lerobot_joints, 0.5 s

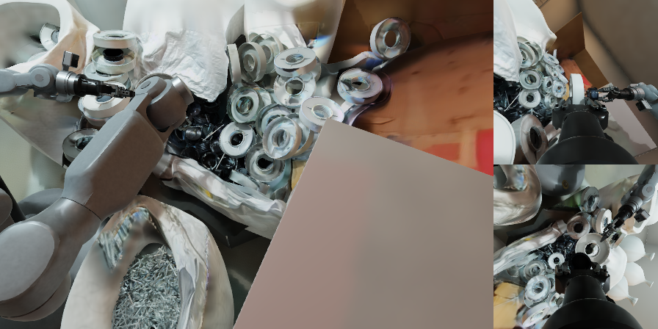R joints 7 16 -45 94 -37 47 -29, 526 -299 363, 36 45 -82, 16 83 53, 72. L joints 43 -70 13 -86 -78 16 11, 513 -143 313, 52 -85 -9, -43 -35 83, 34. Camera 226 -805 1119, 35 29 -89, 64 -77 0
{"right_j1.pos": 6.8, "right_j2.pos": 15.7, "right_j3.pos": -44.7, "right_j4.pos": 93.5, "right_j5.pos": -37.1, "right_j6.pos": 46.6, "right_j7.pos": -29.4, "right_grip.pos": 71, "left_j1.pos": 43.0, "left_j2.pos": -69.9, "left_j3.pos": 13.4, "left_j4.pos": -86.5, "left_j5.pos": -77.9, "left_j6.pos": 16.3, "left_j7.pos": 11.3, "left_grip.pos": 33}

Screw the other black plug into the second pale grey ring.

{"right_j1.pos": 25.0, "right_j2.pos": 20.7, "right_j3.pos": -65.2, "right_j4.pos": 93.2, "right_j5.pos": -48.6, "right_j6.pos": 46.5, "right_j7.pos": -15.9, "right_grip.pos": 31, "left_j1.pos": 43.0, "left_j2.pos": -69.9, "left_j3.pos": 13.4, "left_j4.pos": -86.5, "left_j5.pos": -77.9, "left_j6.pos": 16.3, "left_j7.pos": 11.3, "left_grip.pos": 0}
